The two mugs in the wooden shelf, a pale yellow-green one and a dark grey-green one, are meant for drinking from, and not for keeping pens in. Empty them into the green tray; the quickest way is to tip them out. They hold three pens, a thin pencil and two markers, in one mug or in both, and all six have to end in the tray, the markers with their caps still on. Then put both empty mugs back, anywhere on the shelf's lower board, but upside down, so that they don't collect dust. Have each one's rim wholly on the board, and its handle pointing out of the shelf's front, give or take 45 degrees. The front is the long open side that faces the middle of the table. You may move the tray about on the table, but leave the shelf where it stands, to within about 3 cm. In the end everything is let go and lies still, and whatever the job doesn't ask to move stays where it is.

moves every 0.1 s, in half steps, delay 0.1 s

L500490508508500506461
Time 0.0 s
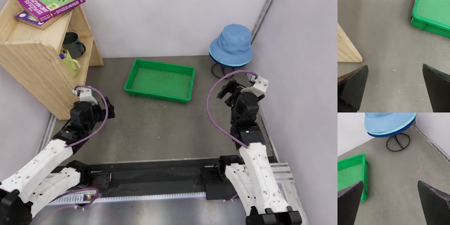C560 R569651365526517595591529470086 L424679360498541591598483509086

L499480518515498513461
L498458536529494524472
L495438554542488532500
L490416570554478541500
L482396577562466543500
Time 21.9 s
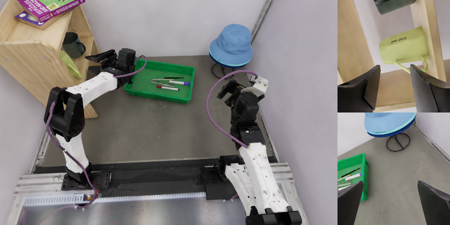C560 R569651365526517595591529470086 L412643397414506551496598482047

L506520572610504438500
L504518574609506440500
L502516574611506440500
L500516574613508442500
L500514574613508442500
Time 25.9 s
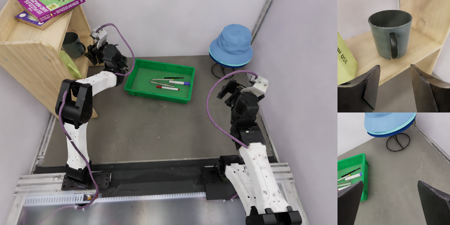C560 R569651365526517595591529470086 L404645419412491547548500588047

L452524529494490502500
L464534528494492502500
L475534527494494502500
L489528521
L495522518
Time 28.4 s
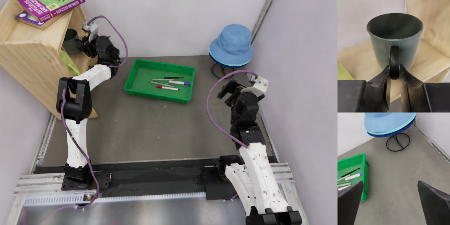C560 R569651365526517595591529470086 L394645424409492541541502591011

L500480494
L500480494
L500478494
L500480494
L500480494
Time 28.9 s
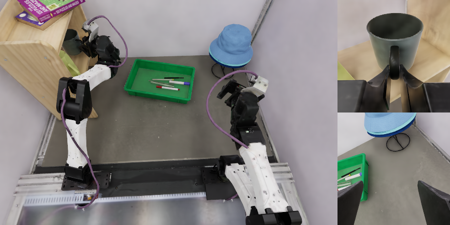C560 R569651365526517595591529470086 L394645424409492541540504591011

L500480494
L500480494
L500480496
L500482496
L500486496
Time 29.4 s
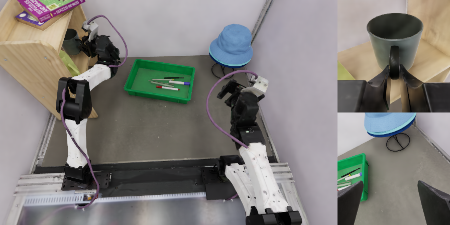C560 R569651365526517595591529470086 L394644424409492541540503591011

L500492498
hold
L502504502
L500504502
L500506502
L500504502
L502504502
L502504502
L500504502
L500504502
L500504502
L502504502
L520504493500506500490
L541502484500510500490
L576500466498518500490
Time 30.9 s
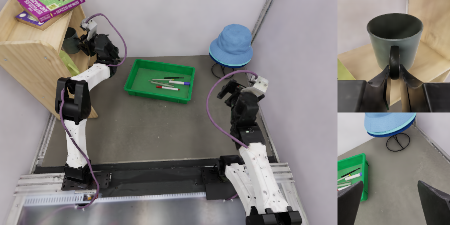C560 R569651365526517595591529470086 L394642423409491541541502591011

L613496450498528500490
L631488447482532507490
L629484449465532518490
L592490463444524529490
L562510473426516542490
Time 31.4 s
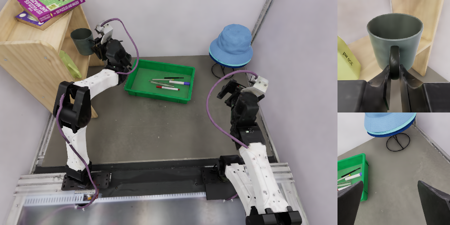C560 R569651365526517595591529470086 L415638416418492556556509583011

L537524484415510551490
L529526490411508555490
L526514493413508557490
L526508495415508555490
L522512497415506557490
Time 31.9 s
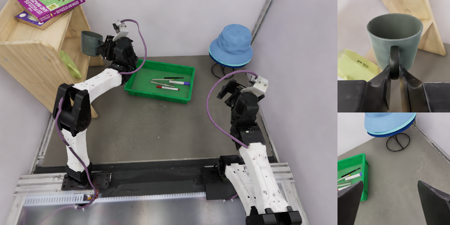C560 R569651365526517595591529470086 L421639414423497564554552567011

L520520497413504559490
L518528499411504561490
L520538501408504563490
L520544503406502565490
L520544501408502565490
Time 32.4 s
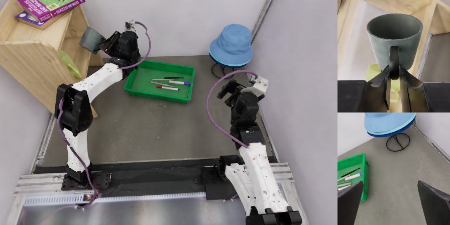C560 R569651365526517595591529470086 L424634414427503568535587534011

L516540499408500565490
L514536497410500565490
L512532497412500565490
L512534495412500567490
L510534495412498567490
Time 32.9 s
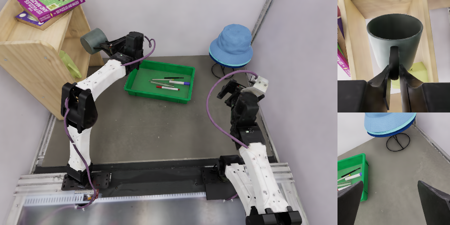C560 R569651365526517595591529470086 L426636416427512568502599484011

L510532495412498567490
L508530494414496569490
L505528490414494571490
L501526490414492573490
L497522490416490576490
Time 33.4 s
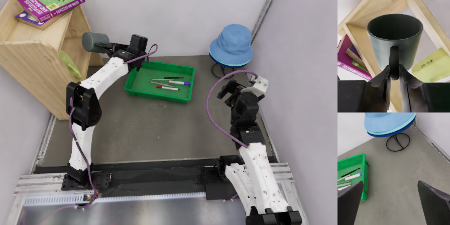C560 R569651365526517595591529470086 L427638417426519565474581447011

L485518489416488576490
L473516486416486578490
L450514491420480574490
L434514494424476572490
L396514500441468561490
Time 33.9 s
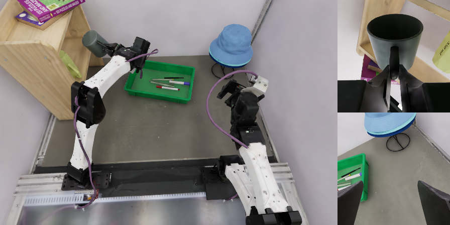C560 R569651365526517595591529470086 L427641418422522558452539421011

L370516503451460553490
L362514502468458544490
L368516505476458539490
L402522501482466533490
L434522500486474529490
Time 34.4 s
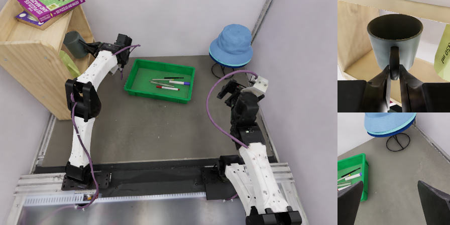C560 R569651365526517595591529470086 L401644421409520537464511407011

L468526496488480527490
L488534493491486526490
L498540492493488526490
L499544490495488524490
L497534488495488524490
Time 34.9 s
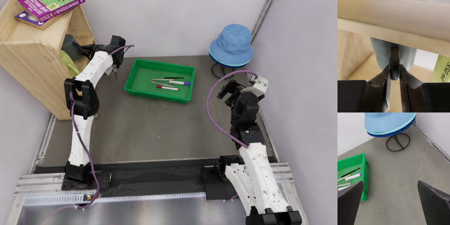C560 R569651365526517595591529470086 L395649422407518531470508405011

L499526490493490520490
L499526490491492520490
L501526490491492518490
L499526490491492518490
L499522490489494515490
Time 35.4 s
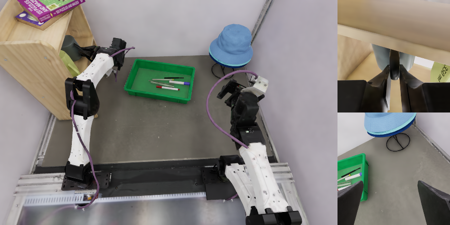C560 R569651365526517595591529470086 L395650422406515530471508405011

L498520492489494515490
L500516494491494512490
L500510498496498506490
L500508500
L500506502
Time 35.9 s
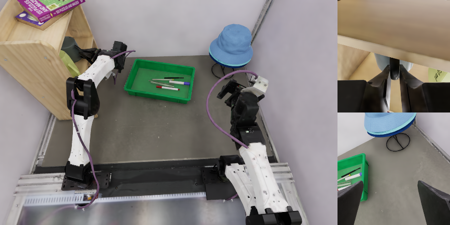C560 R569651365526517595591529470086 L394652420404510527473503404011

L500506502
L500506502
L500506502
L500506502
L500506502
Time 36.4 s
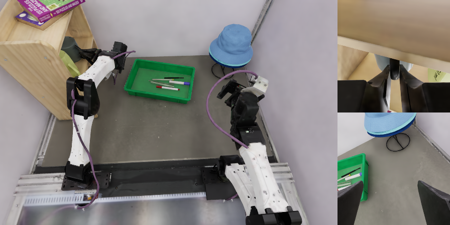C560 R569651365526517595591529470086 L394652420404508526474503404011

L500506502
L500506502
L500506502
L500506502
L500506502498502496523
L500506502498502496522
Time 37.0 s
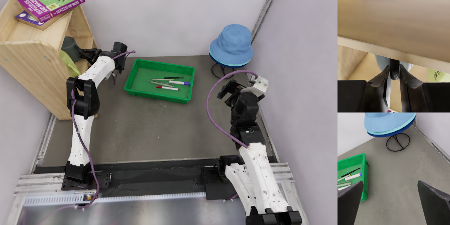C560 R569651365526517595591529470086 L394652420404508526474503403012

L500506502498502496520
L500494498
L500488496
L500486496504498502500
L500486496506498502500
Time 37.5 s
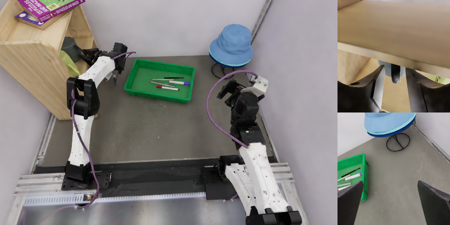C560 R569651365526517595591529470086 L394654421405512528472500404032

L516484493506502502500
L533480490506504502500
L563476481504512502500
L591472475504520502500
L606468470504524502500
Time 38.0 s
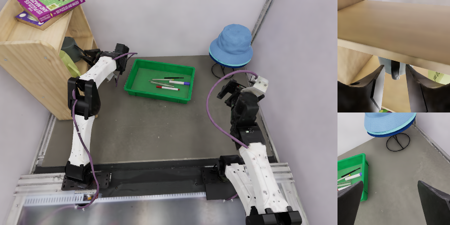C560 R569651365526517595591529470086 L398655420405512530470500405032

L604456464508524502500
L576440470514518499500
L551438475514512499500
L525448483512506501500
L511458487508502502500
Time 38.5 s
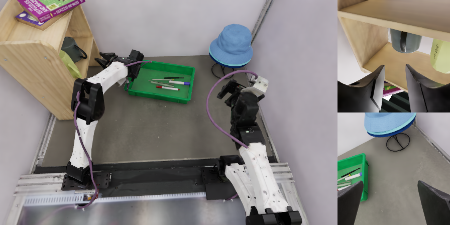C560 R569651365526517595591529470086 L415654416410512543457500410032

L505464488
L505462488506500502500
L505462488506500502500
L505462488506500502500
L505462488506500502500
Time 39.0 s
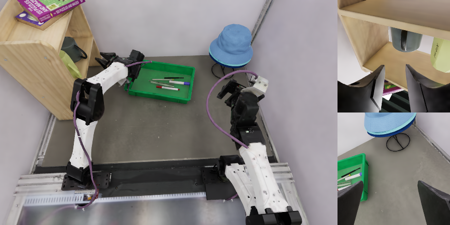C560 R569651365526517595591529470086 L416654416411512543456500410032

L505468490
L502480492
hold
L500508502
L500512504
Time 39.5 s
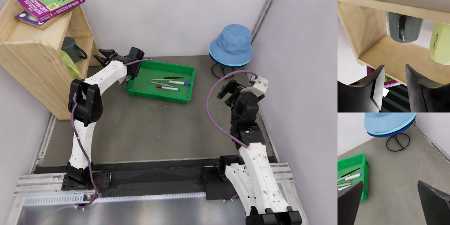C560 R569651365526517595591529470086 L416648414411510544456503410032

L500512502
L500512502
L500510502
L500510502
L500510502
L500510502
L500510504
L500510504
L500510504
L500508504
L500508502
L500508502
L500508502
L500506504
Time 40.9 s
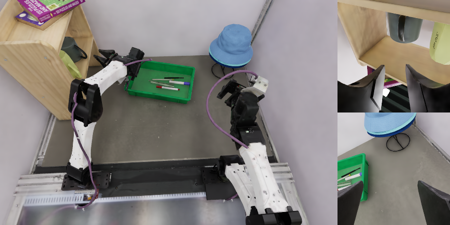C560 R569651365526517595591529470086 L416649414411510544456502410032

L500504502
hold
hold
hold
hold
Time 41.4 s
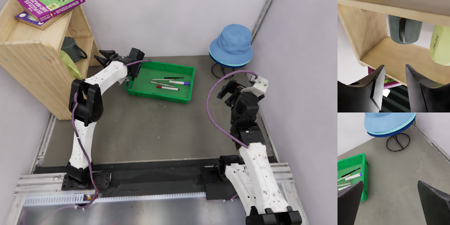C560 R569651365526517595591529470086 L416650415411510544456502410032

hold
hold
hold
hold
hold
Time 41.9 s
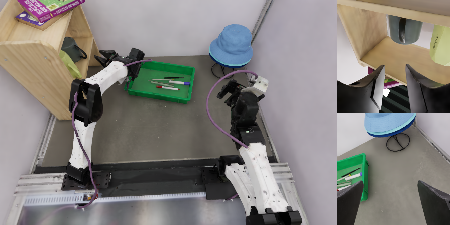C560 R569651365526517595591529470086 L416650415411510544456502410032

hold
hold
hold
hold
hold
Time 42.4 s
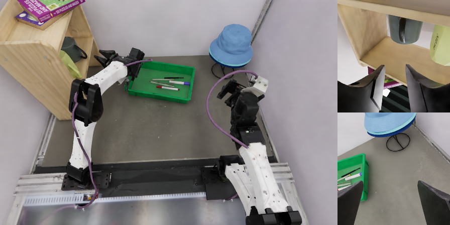C560 R569651365526517595591529470086 L416650415411510544456502410032

done
